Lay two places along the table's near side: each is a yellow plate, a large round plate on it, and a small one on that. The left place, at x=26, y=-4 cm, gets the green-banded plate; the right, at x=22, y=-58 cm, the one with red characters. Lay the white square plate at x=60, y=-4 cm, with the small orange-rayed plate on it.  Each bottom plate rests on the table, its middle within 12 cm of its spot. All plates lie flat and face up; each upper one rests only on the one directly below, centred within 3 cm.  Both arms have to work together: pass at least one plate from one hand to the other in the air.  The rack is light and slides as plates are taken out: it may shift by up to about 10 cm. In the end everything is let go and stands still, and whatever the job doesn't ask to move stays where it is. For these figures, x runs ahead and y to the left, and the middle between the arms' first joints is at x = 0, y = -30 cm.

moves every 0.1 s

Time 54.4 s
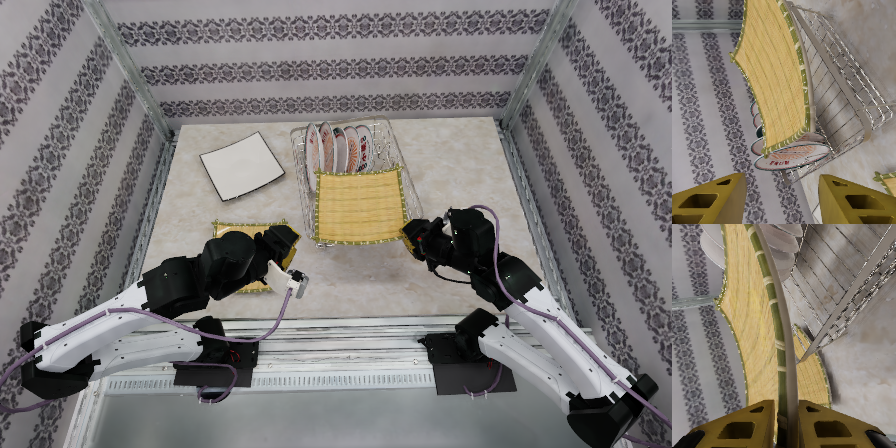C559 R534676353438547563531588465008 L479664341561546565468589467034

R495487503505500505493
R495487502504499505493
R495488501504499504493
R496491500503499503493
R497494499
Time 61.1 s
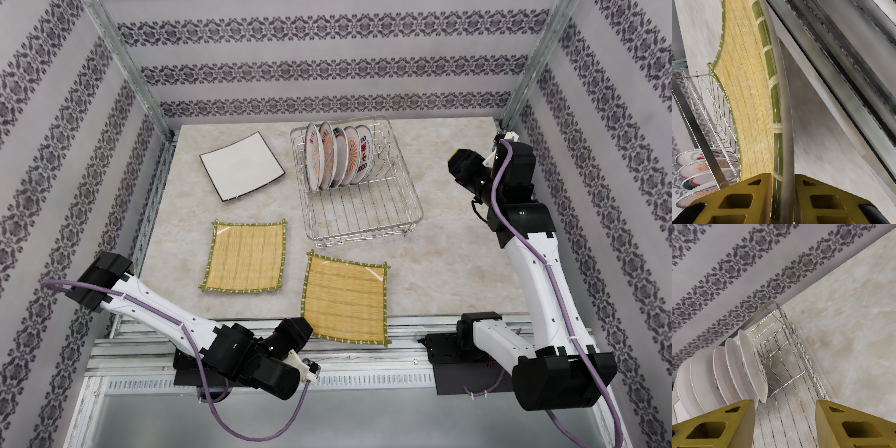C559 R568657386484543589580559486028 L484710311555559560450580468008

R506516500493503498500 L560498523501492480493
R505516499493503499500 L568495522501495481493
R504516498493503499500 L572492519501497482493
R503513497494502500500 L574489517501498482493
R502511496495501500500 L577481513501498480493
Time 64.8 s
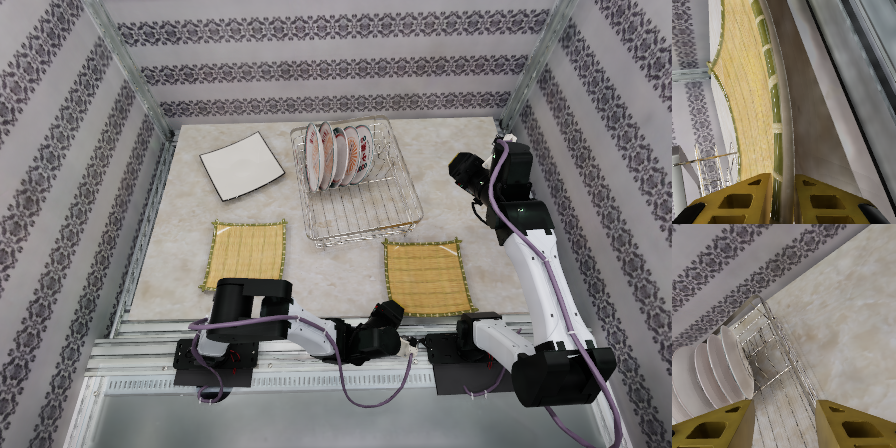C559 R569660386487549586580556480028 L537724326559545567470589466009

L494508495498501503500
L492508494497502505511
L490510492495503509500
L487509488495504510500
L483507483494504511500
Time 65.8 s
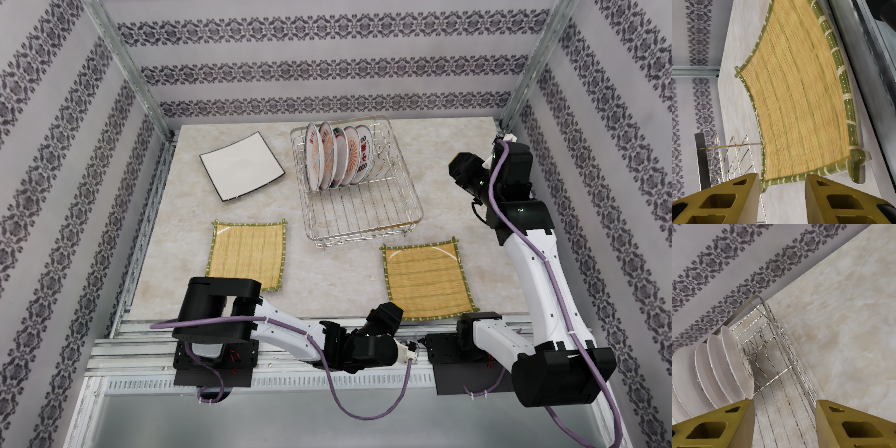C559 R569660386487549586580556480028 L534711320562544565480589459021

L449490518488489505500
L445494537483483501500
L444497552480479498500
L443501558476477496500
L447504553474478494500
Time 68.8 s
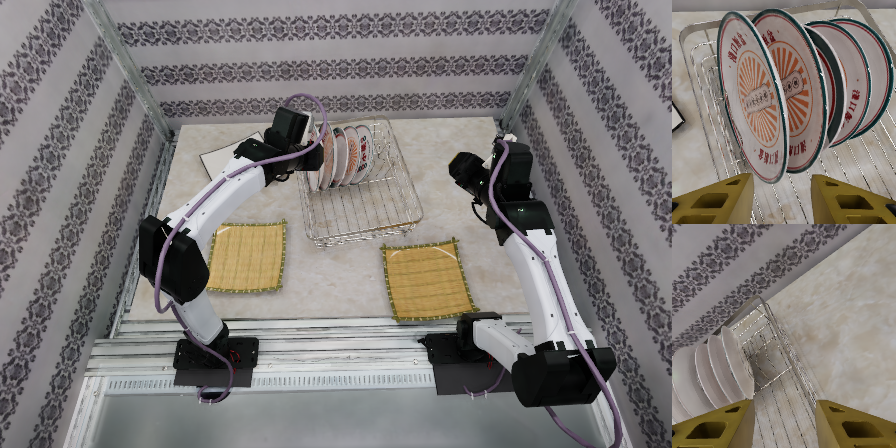C559 R569660386487549586580556480028 L483675407527571565596482480027

L498505497
L498503499
L499502500
L499502501
hold
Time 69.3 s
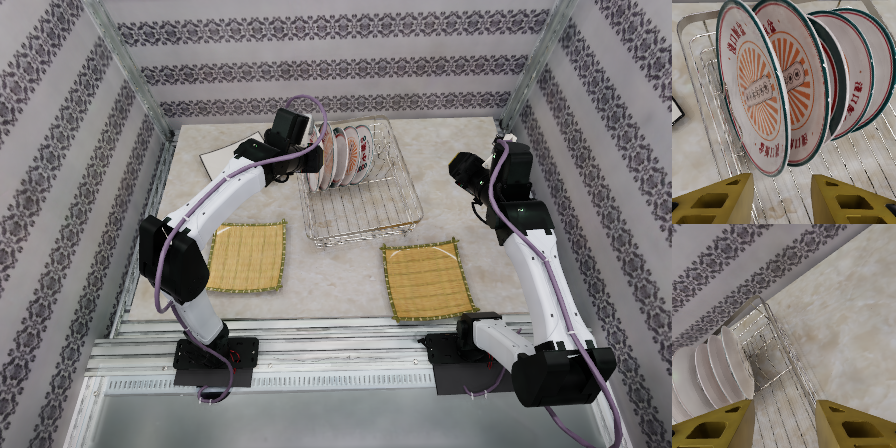C559 R569660386487549586580556480028 L483676406527572564596482480027

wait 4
L501502502
L503505504
L506511508502499499500
L509515512502498499500
L512520517503498499500
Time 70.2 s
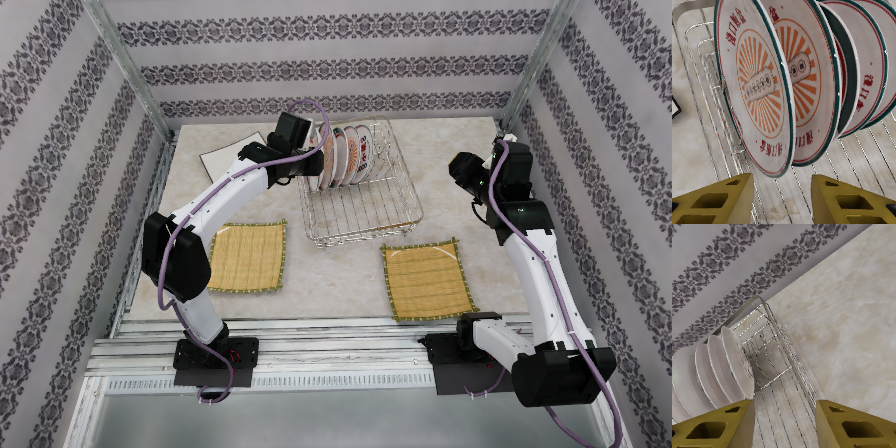C559 R569660386487549586580556480028 L484682407526574563597483480027

L514520521504498499500
L514517523504498498500
L513513523505498498500
L512508521505499498495
L510502519506499498495
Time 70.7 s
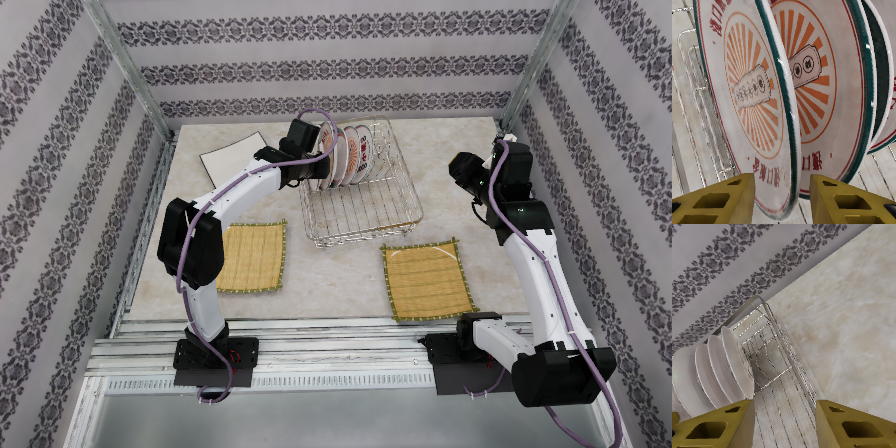C559 R569660386487549586580556480028 L487692413525574562597483481024

L508497516506499498500
L507493514505499498500
L505491512505499498500
L505490510505499499500
L504487510505499498500
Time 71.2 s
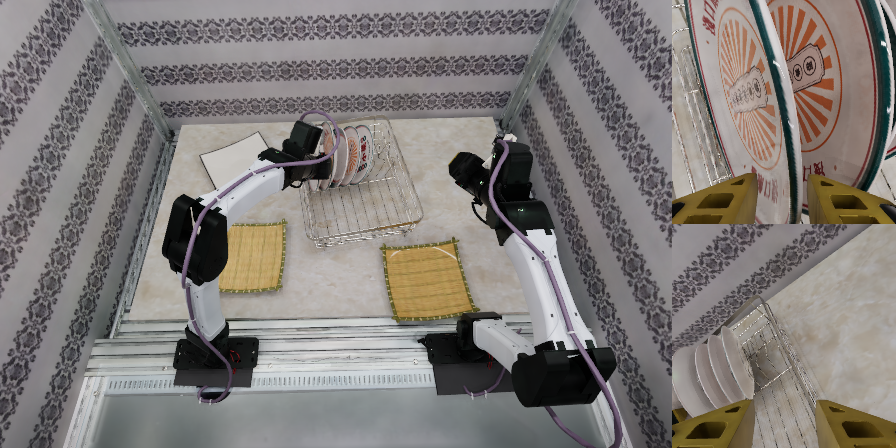C559 R569660386487549586580556480028 L488694414525574562597483481023

L504486510505499498500
L504486509505499498500
L504486509505499498500
L504487509505499499500
L502490507504499499500
L501495504
hold
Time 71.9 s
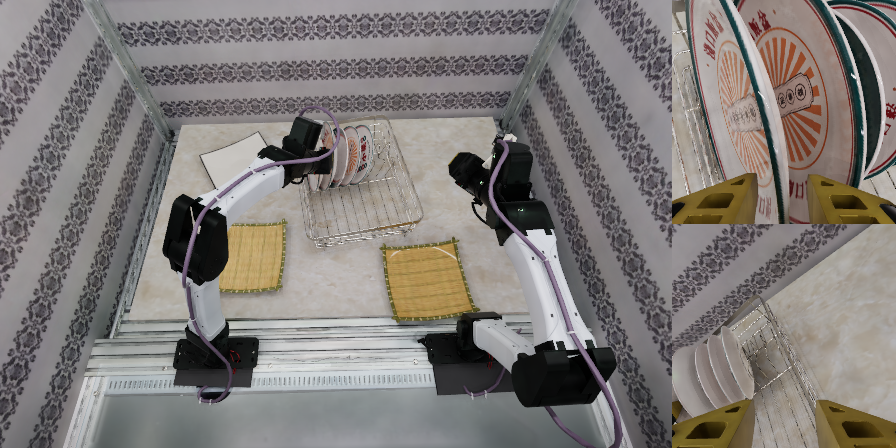C559 R569660386487549586580556480028 L489691417526571566597482481023

hold
hold
hold
L501501499500500500478
L501501499500500500478
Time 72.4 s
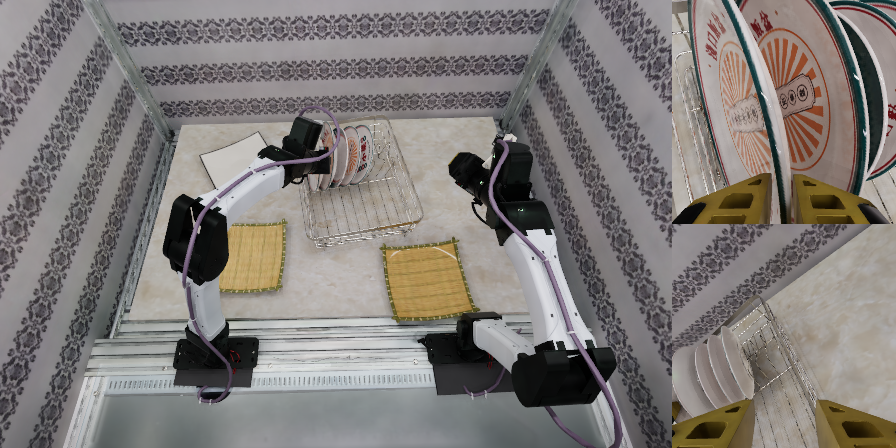C559 R569660386487549586580556480028 L489691417526571566597481482006

L501501499500500500492
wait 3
L497498500500500500496
L496495499501500499496
L494488498501500495496
L492480497502501491496
L490469496504501487496
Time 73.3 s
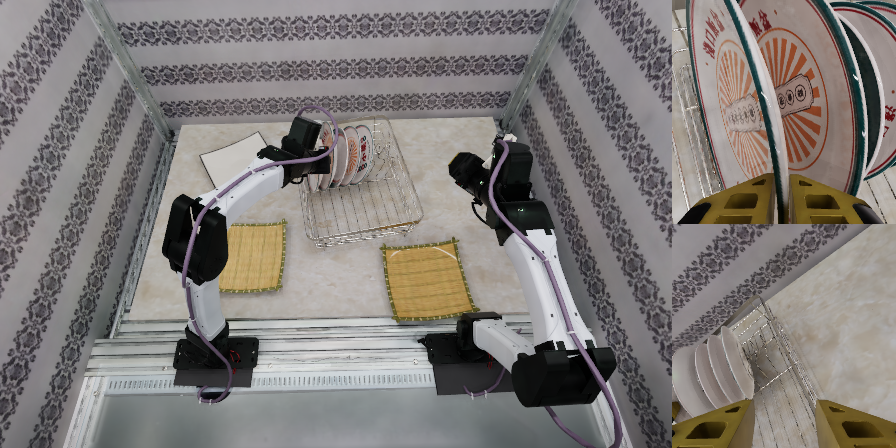C559 R569660386487549586580556480028 L489691417528570565596479482005

L489458495506501484496
L492446495509500485496
L495434494512500486496
L500423494516500491496
L504416494518501495496
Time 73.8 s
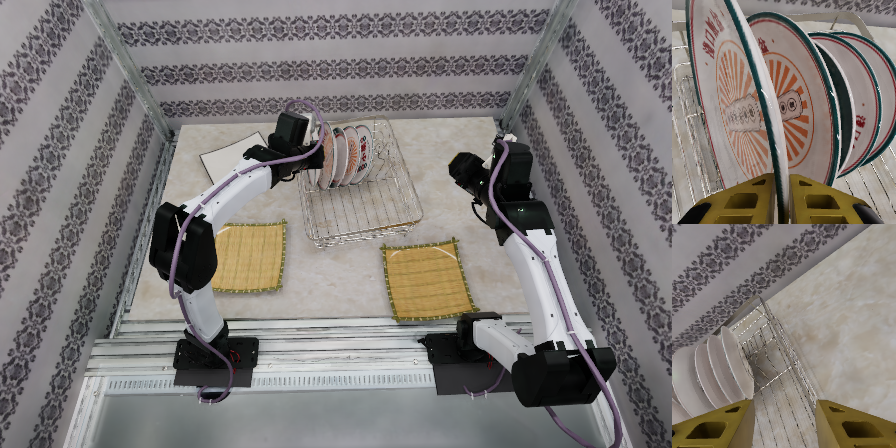C559 R569660386487549586580556480028 L487682416534565568594471481005

L507415495519501500496
L506414495520501504496
L505424492518501505496
L502437490515502505496
L497452490511501503496
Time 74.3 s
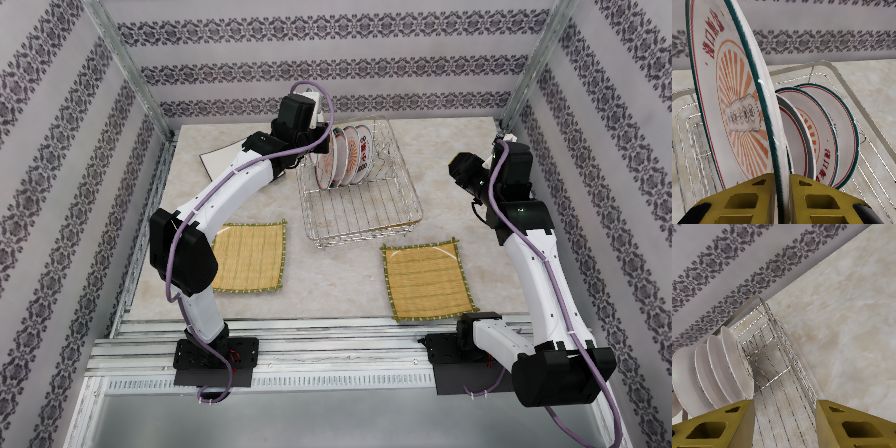C559 R569660386487549586580556480028 L490665417530556577595481476005

L495461491508501501496
L496464492507501498496
L498462492508501496496
L499461493508501495496
L499460494508501495496
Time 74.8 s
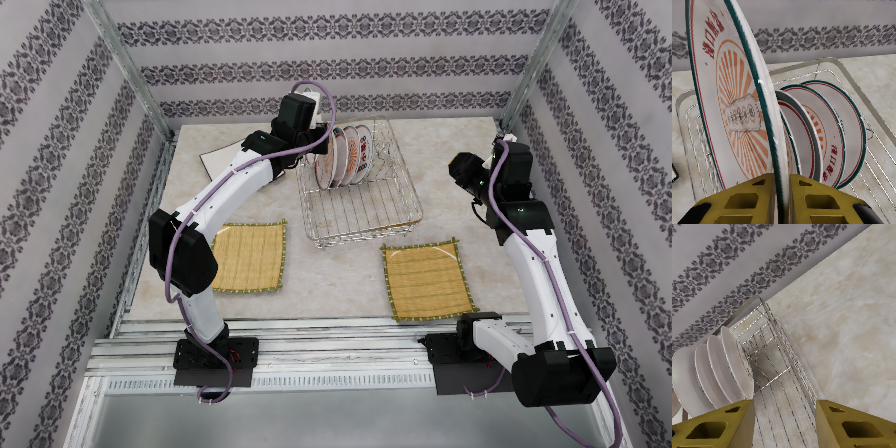C559 R569660386487549586580556480028 L489664416528557577596484476005

L499462494508501496496
L500470495507501496496
L501484497504501498496
L502498501
L503507504
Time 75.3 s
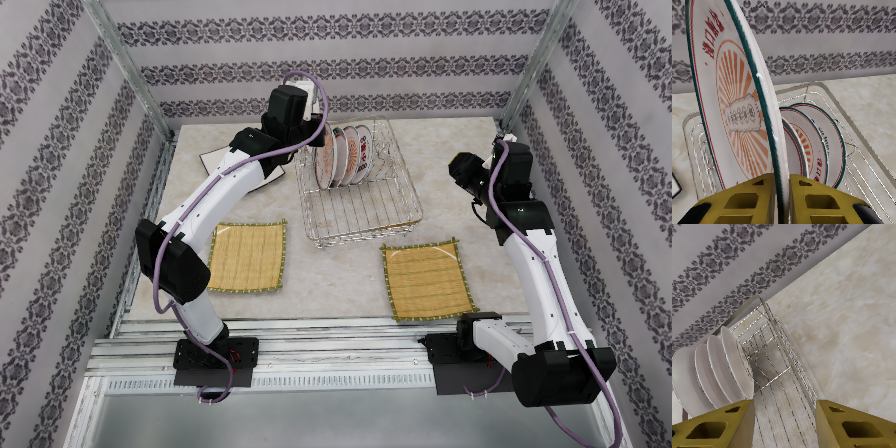C559 R569660386487549586580556480028 L488654414531550581595483474005

L503508504
L503508504
L503507504
L503507504
L503508503
L502507503
L501506501
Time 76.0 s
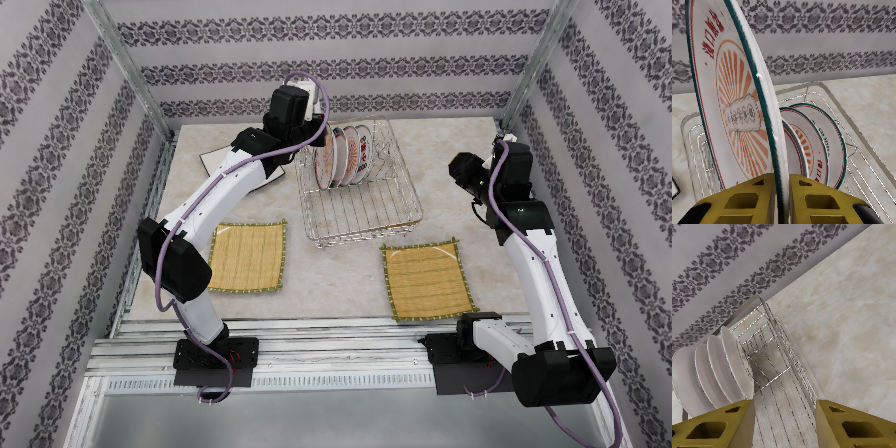C559 R569660386487549586580556480028 L489655415531550581595483474005

L501504500
L500502500
L500502500
L500502499
L500502499
L500502500
L500503500
L500503500
L500502500
L500502500
L500502499
L500502499
hold
L500498496501503502496
L500495492503505504496
L500487482507512509496
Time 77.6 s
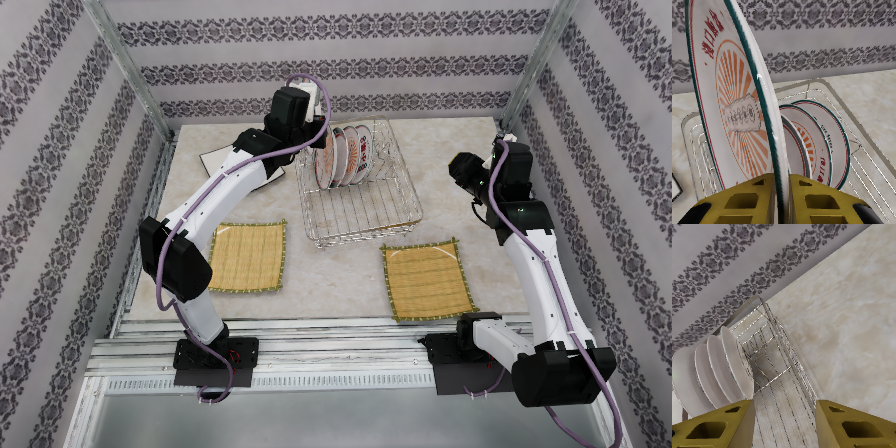C559 R569660386487549586580556480028 L489657414531552580595486472005

L499477473511517513496
L498466460516525517496
L498456451521530519496
L498461445524534522496
L499472445524535523496
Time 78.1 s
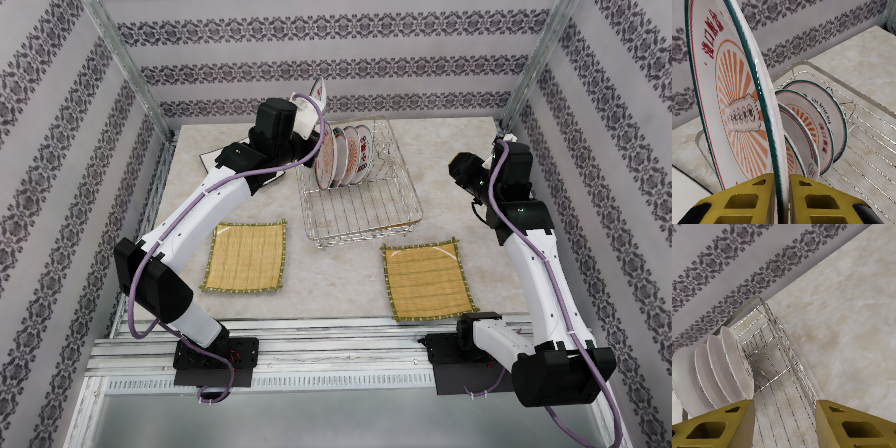C559 R569660386487549586580556480028 L487653401542549576582515445004

L500486445524536525496
L502494445523536525496
L502500443524537525496
L502501441524537524496
L501506439524537524496
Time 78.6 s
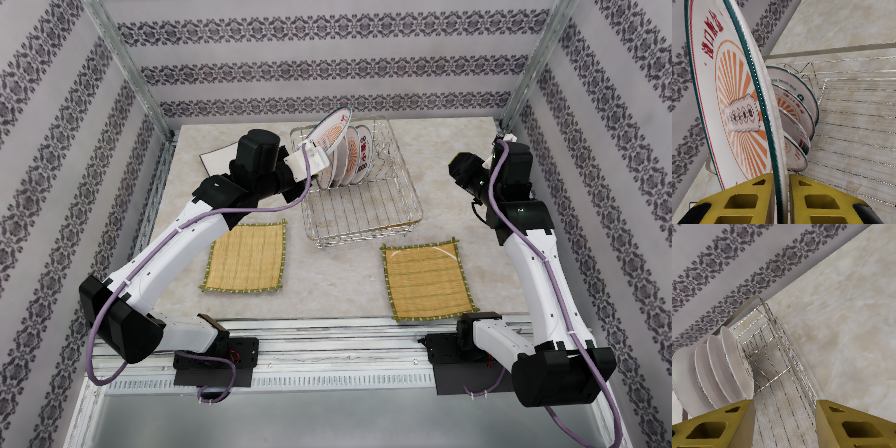C559 R569660386487549586580556480028 L487657381556550566542552425004

L501510437524537524496
L499519433523537524496
L498526431522536525496
L495533427520535525496
L494537426519533525496
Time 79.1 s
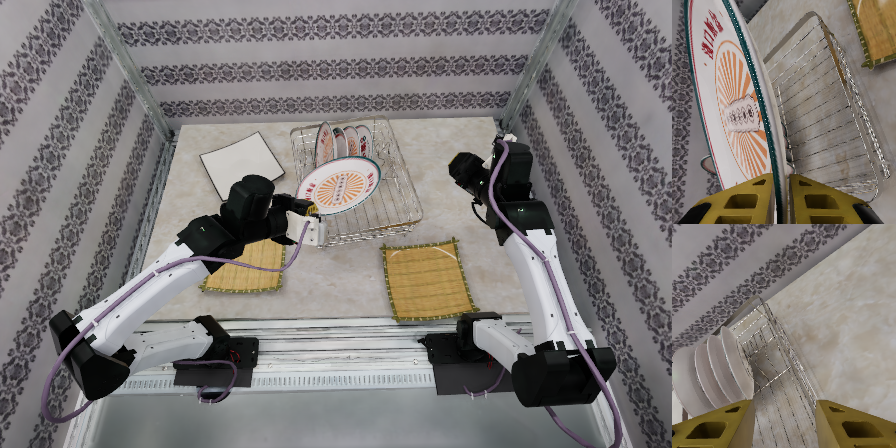C559 R569660386487549586580556480028 L488667356567554551488576436004

L491539428517529524496
L488541432516525523496
L486544443514518519496
L484547453511512516496
L485551468508505512496
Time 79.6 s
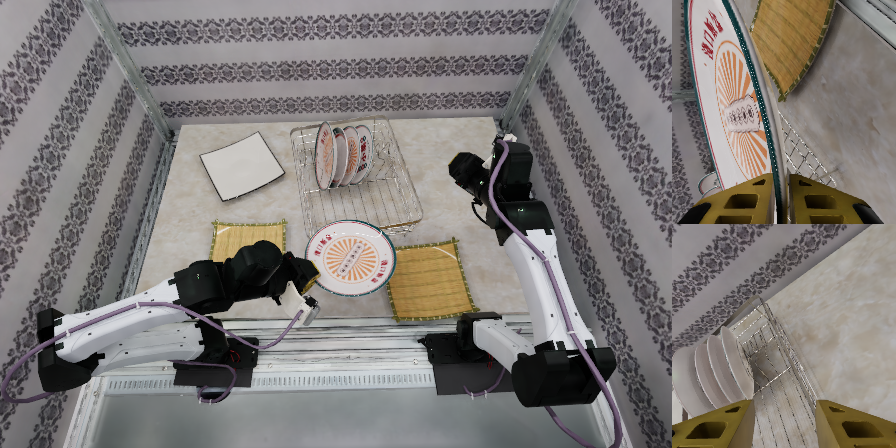C559 R569660386487549586580556480028 L489685328570562536450578462004

L487550479506500508496
L498544494505498504496
L509534504503498499496
L528520516502501495496
L542513522502504493496
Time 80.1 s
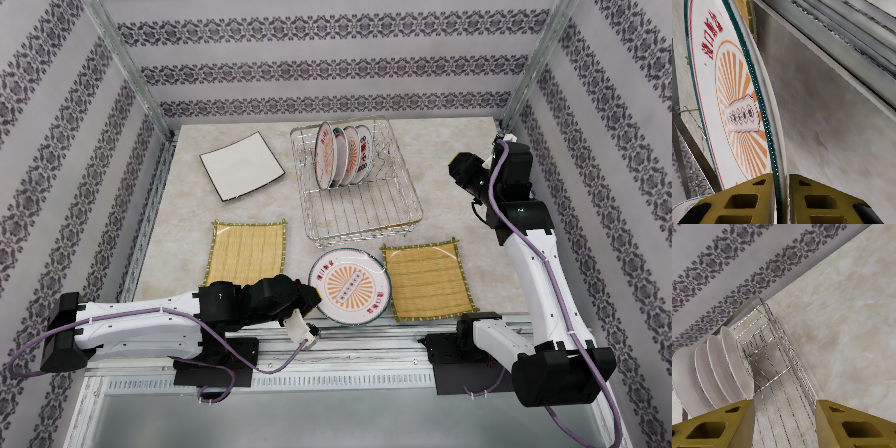C559 R569660386487549586580556480028 L490705325564568535439573468004

L553508526501508493496
L559503524501513492496
L563495521501515490496
L569483521501515487496
L570478519502514486496
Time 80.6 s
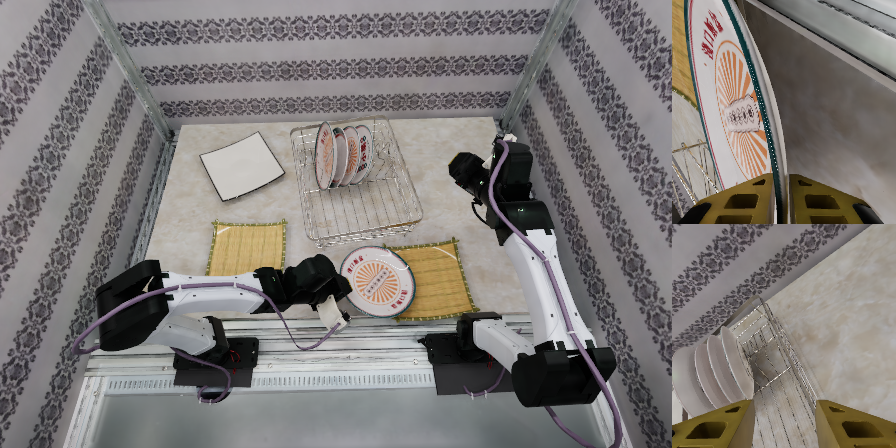C559 R569660386487549586580556480028 L508716335565571527433570474004

L567479518501513488496
L562485516500511490496
L558489515499510492496
L551491513499509494496
L545491511498509495496
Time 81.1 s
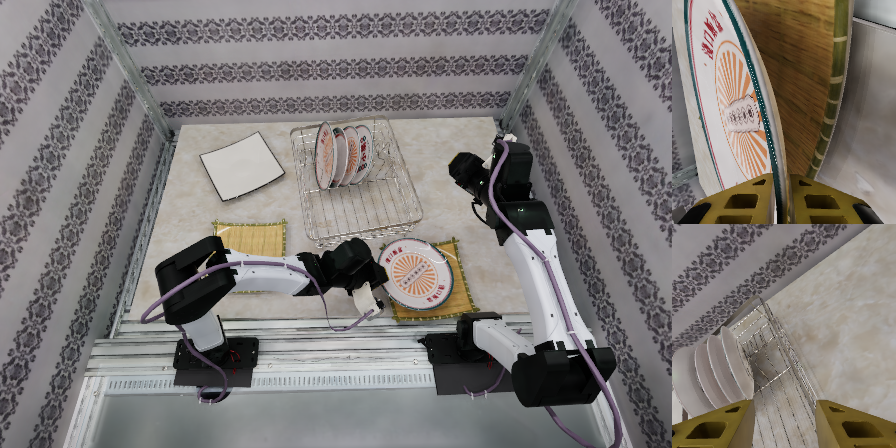C559 R569660386487549586580556480028 L530716341571567519435574483004

L534490509498507495496
L525491507498505496496
L514492504498503497496
L509492502497502497496
L506491501497502497496
